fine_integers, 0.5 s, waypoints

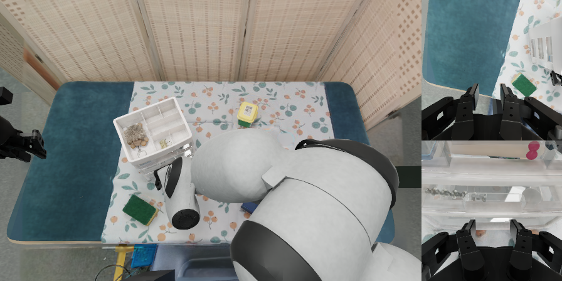R 431 117 50, 65 24 -73, 37 -93 3, 50. L 390 415 356, 0 0 -100, 17 -99 0, 32. Camera 151 -25 872, 43 -1 -90, -6 -100 -1
43072,11720,5042,-27634,-5439,-11107,5018,39012,41490,35592,31295,2658,-61,3167

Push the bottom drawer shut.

42988,11609,4587,-27633,-5264,-10598,4997,39013,41490,35594,31288,2649,-7,3186
